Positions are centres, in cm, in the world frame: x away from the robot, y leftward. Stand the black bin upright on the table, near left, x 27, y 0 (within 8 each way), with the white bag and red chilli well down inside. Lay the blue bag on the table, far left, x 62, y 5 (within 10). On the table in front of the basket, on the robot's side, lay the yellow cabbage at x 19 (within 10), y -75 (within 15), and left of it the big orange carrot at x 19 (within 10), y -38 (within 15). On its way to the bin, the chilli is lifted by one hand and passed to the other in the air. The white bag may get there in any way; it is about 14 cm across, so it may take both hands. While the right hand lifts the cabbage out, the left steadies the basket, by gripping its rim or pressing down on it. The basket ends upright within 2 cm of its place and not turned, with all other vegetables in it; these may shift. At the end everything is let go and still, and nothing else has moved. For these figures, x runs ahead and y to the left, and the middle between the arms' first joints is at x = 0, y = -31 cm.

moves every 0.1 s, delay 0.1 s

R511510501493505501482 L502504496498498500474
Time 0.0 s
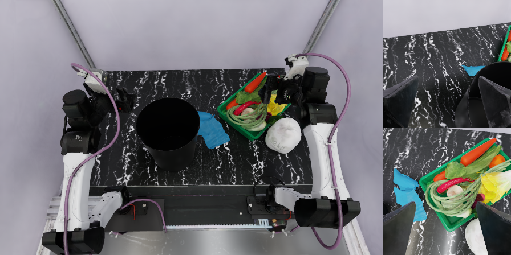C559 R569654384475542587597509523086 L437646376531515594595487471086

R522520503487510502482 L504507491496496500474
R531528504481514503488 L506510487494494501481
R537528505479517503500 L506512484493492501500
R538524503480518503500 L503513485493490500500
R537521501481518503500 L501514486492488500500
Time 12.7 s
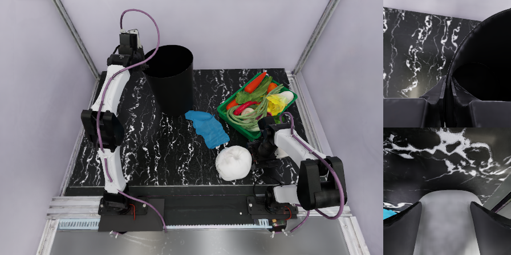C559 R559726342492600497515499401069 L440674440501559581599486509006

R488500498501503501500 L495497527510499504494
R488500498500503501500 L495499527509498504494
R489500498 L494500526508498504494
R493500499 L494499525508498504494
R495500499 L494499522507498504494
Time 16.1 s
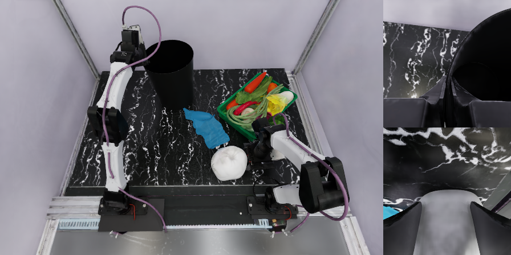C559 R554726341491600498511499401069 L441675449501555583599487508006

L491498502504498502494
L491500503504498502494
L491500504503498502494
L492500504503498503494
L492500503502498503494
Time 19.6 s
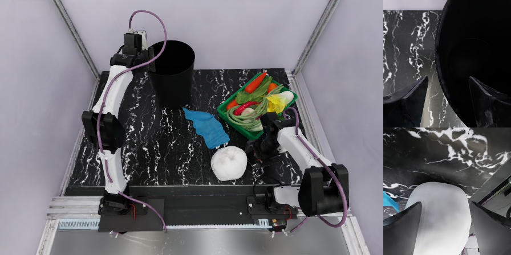C559 R559718341491600500536503407069 L446673435504562579600496498060

R508492505503494495500 L530442475511513498500
R508492504503493495500 L527443475510513498500
R508490505503491494500 L533442471509515498500
R507490506504492495500 L533442472510514498500
R506490506504490495500 L541441466509517497500
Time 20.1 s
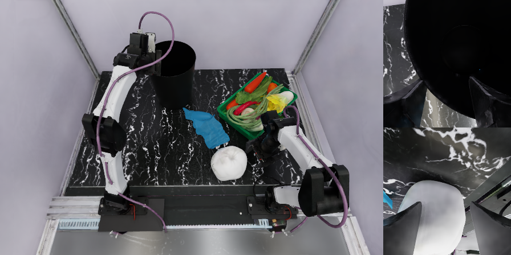C559 R560717341493600501546504411069 L454671427511566574599500485060

R506492505503493495500 L534443472510515496500
R506492505503495495500 L528444477511513495500
R506491506504493495500 L533444473510515496500
R506490507505490495500 L540445466509517496500
R506490507504492495500 L538445469509516496500
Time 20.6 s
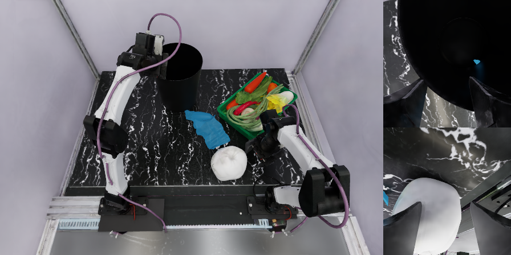C559 R560716340494600502554504416069 L461670421516570570597502476060

R506490507505490495500 L543448465508519496500
R506491507504493495500 L534451470508516495500
R506491506504491495500 L538459468507517495500
R506489506505489494500 L544467466506519495500
R506488507505487494500 L551473461504521496500
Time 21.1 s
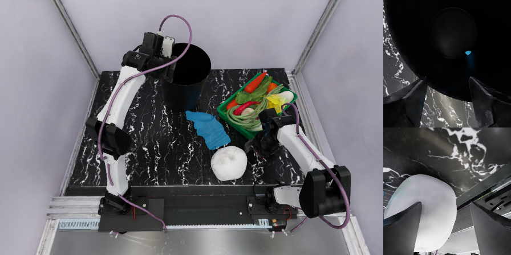C559 R561715340496600503562505422069 L469667415522571567594504465060

R506489507505490494500 L545475464504519496500
R506489507505490495500 L544486466502519496500
R506489506505489495500 L540495469501517496500
R506488506505487495500 L541501470501517496500
R505489506505489495500 L538492477504515495500
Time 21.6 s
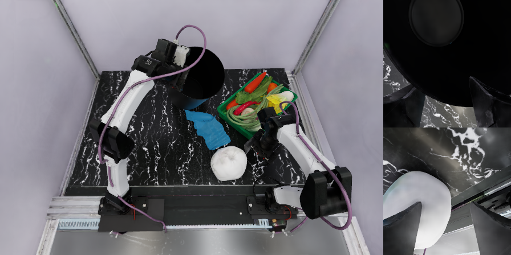C559 R561713340498600505572505431069 L481672406530576558586504450060

R505489506505489495500 L540491482506515493500
R505489506505488495500 L539489488508514491500
R505488506505487495500 L539494491509513491500
R504488507505489495500 L535485494510511491500
R504488507505489495500 L535493494508511492500
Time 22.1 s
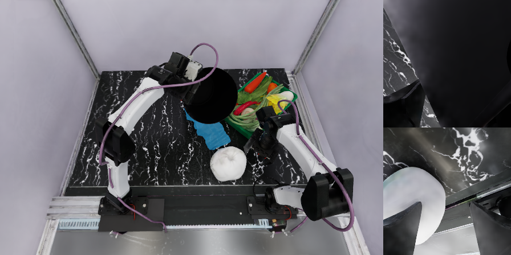C559 R561711340499600508583505444069 L491685398535581547578503437060

R505488507505489495500 L536498495507511493500
R505488506506487495500 L541503496507512492500
R506489506505490495500 L543496497508511490500
R506489507506489495500 L549499498508513489500
R505488508506489495500 L553502498508514489500
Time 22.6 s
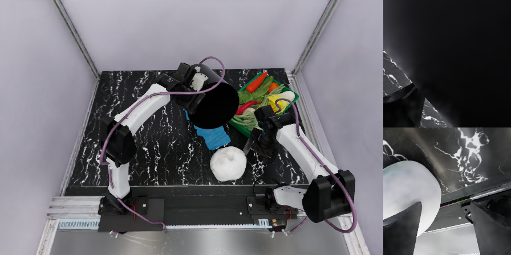C559 R561709339499600510590505456069 L495694394534584542574504433060

R505487508506487495500 L556512495506515490500
R505488508506490495500 L553511491504515491500
R505488509506490495500 L554520485502517493500
R506488508506489495500 L551527481499518496500
R505487508506488495500 L549532478498518498500
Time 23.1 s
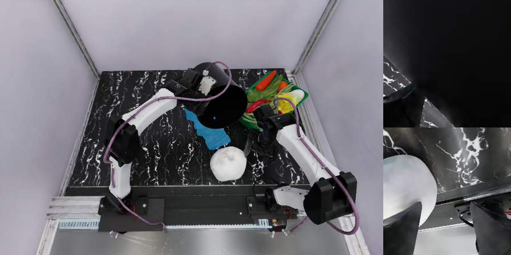C559 R561708339500599512595504468069 L504699396541580544570503429061

R505487509506490495500 L543530478497516499500
R505488509506491495500 L537532475496516500500
R505489509506492495500 L531531475496515501500
R505490508506493496500 L527521480497512500500
R505489508505494496500 L523521480497511501500
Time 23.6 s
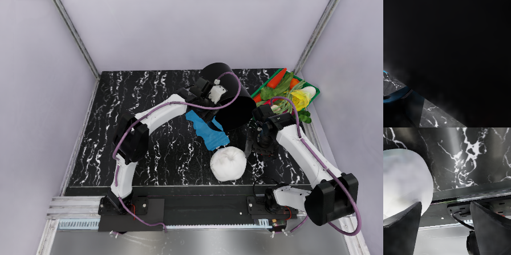C559 R561706339500599514598503481069 L514709393545581538562502421061

R505489509505495496500 L525518482497511500500
R504490509505496496500 L526521481497512500500
R504491509505497497500 L528523481497512500500
R504492509505497497500 L529525480497513500500
R504491509505498497500 L531527479497513500500
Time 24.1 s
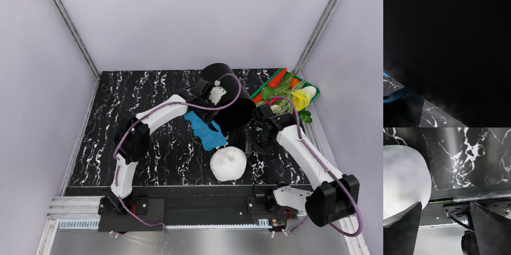C559 R561705339500599515599502487069 L514709393545581538562502421061

R504491509505498497500 L532529478497514501500
R503492508505498498500 L532530478497514501500
R502495505503499498500 L532530478497514500500
R501498502 L532529478496514500500
L532529478496514500500
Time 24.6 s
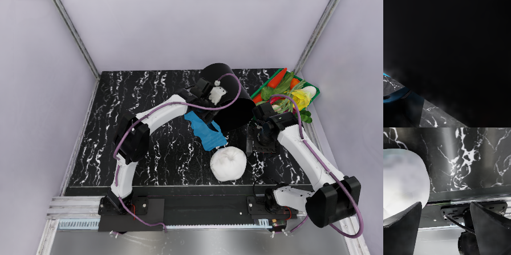C559 R562703341502598520599500489069 L514709393545581538562502421061

L532529478497514500500
L532529478497514500500
L532529478496514501500
L532529478496514500500
L532529478497514500500
L532530477497514500500
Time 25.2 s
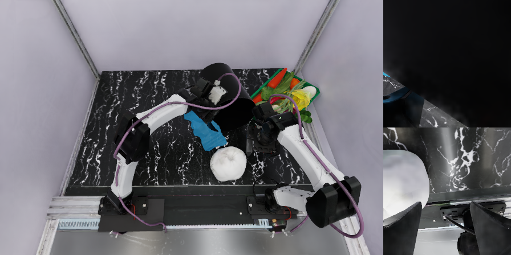C559 R562703341502598520599500490069 L514709393545581538562502422061

L532529477497514500500
L532530477497514500500
L532530477497514500500
L532529477497514500500
R500500500 L500500500500500500500
hold
L502501499
L504500497
L504501497
L504500497
L504500497
L504501497
L503501497
R500500500500500500469 L503500497500501500525
R500500500500500500470 L503500497500501500525
R500500500500500500479 L503500497500501500518
L503500497
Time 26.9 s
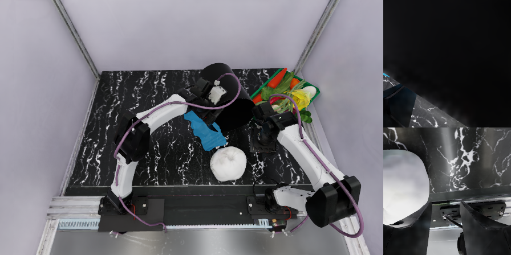C559 R562703341502598520599500490039 L514710393545581537562502422085

L503500498
L503500498
L502500498
R508488503501505500500 L502500493
R515475507501511500500 L501499488
R521467509502514500500 L499498484
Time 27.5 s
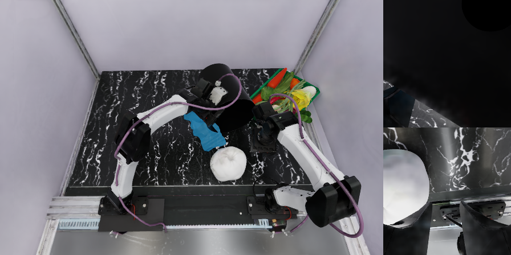C559 R563701342503598520599500488039 L515710392545581537561502421085

R527470514501516499500 L496496482
R530478515499517499500 L496495477
R531485516497516498500 L495494475
R532488521498515498500 L495491473
R532490523499514498500 L493488472
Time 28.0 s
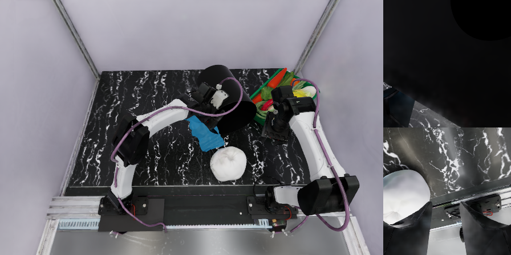C559 R573690350507597522594501466039 L516711389546580539562502422085

R534490526500514498500 L492486472
R535491528501514498500 L491481471
R535491528501514498500 L490476471
R534492526501513498500 L490473472
R525494518500510498500 L491473479
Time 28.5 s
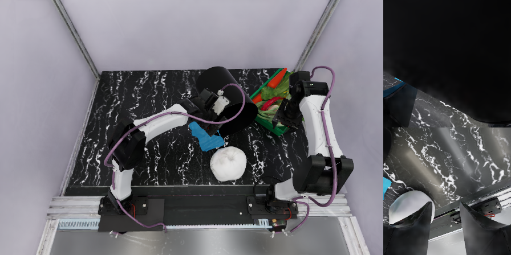C559 R585686362511597521585502448039 L516710379544582537561502421085

R521495514500509498500 L491471484
R517495511500508498500 L493468490502498496500
R518495511500508498500 L493466493502497495500
R518496510500508498500 L494464495503497494500
R515498508499507498500 L497462498504497493500
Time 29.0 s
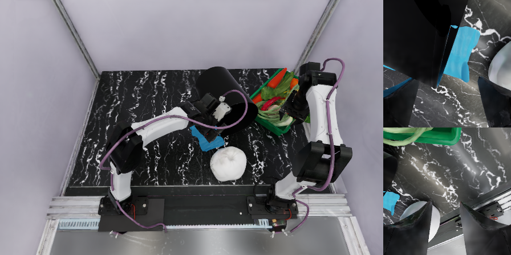C559 R593684370514597521579502439039 L514710371540586531558502419085

R513498506499506498500 L498461500505496492500
R511498505500506498500 L500459502506496491500
R511498504500505498500 L500458503507496490500
R511498504500505498500 L501457504507496489500
R512498505500505498500 L501456505507495489500
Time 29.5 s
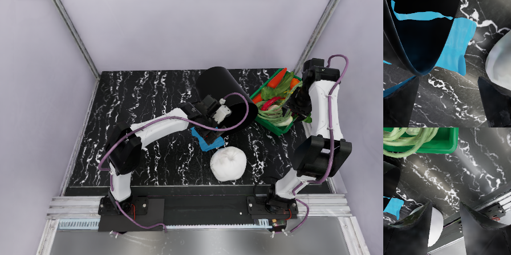C559 R595683372515597520576502435039 L513710368539587529558502418085

R510500503499504498500 L502457506507495489500
R507501500499503498500 L502459507507495489500
R505501498499503499500 L503460509507495489500
R505500498 L503460509507495489500
R505500499 L503460509507495489500
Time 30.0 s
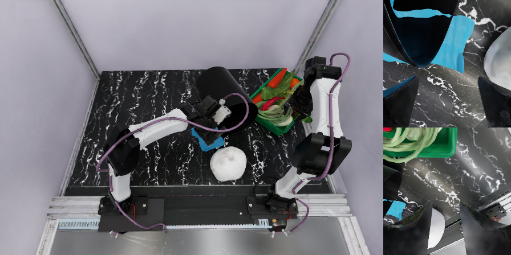C559 R597683373515597520575502433039 L513709367539587530558502418085

R505500499 L503460509507496489500
R504500500 L503462509506496489500
R503501500 L503469509506497491500
L503479509504498494500
L504490508503499496500
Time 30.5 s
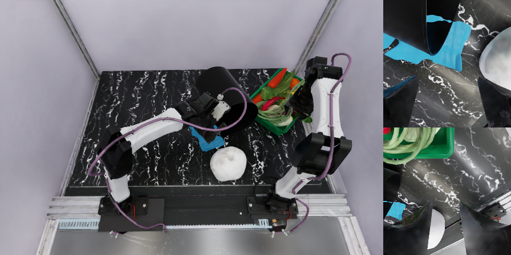C559 R598683373516597519573501432039 L513700367544583535560502420085

L503497507
L503497506
L503498504
L502499502
L502500501
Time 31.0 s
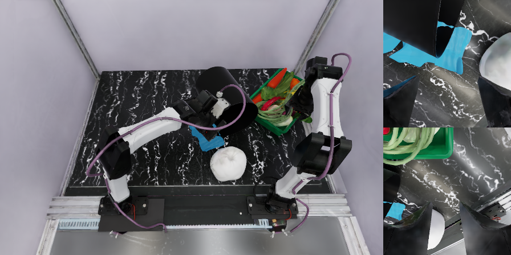C559 R598683373517597519573501432039 L513699369545581536561502421085

hold
L500502500
L500502500
L500502500
L500503500
L500503499
L500503499
L500503499
L509492496506503503466
L518482492513506505466
L525472489519509507476
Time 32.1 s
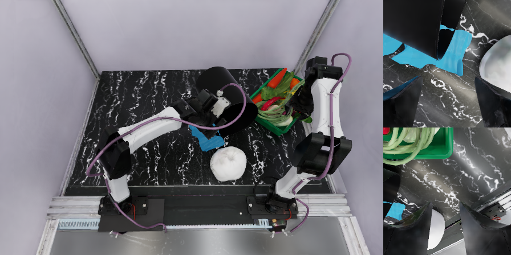C559 R598683373517597519573501432039 L515697370546580539561503421064

L528469483522512509500
L525470485524511511500
L520474489524510512500
L517478494525509513500
L517479497525509513500
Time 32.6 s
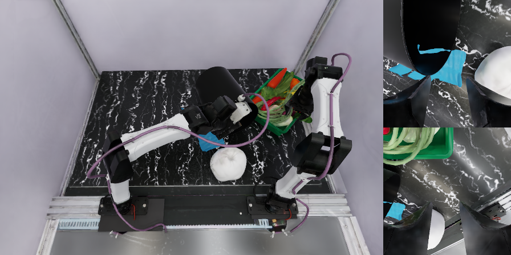C559 R598683373517597519573501432039 L528684364549570552548528417052

L518481502526509512500
L520480505527509511500
L521481509528510509500
L522480511529510509500
L523481513529510508500
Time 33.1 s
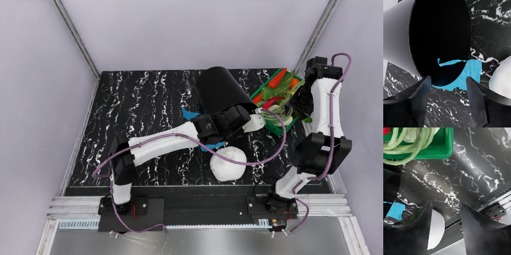C559 R598683373517597519573501432039 L535678364549559564532556424052

L523486514529510508500
L523494515528511509500
L522500516528511510500
L522503518528511510500
L522502519528511509500
